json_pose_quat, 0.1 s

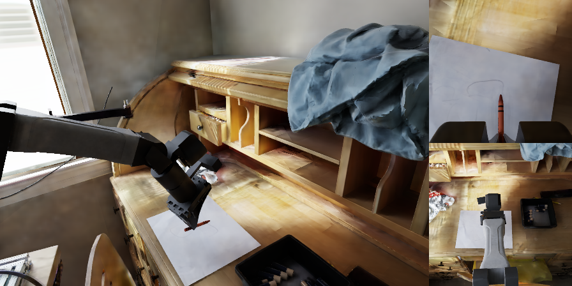R 503 15 74, 47 9 -88, 20 -98 1, 5. Camera 292 -462 512, 48 78 -39, 83 -55 -7
{"arm": {"position": [0.503, 0.015, 0.074], "rotation": [0.020, -0.964, -0.098, -0.247], "gripper": 0.005}}

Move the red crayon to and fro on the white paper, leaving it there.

{"arm": {"position": [0.503, 0.017, 0.041], "rotation": [0.019, -0.969, -0.102, -0.223], "gripper": 0.000}}
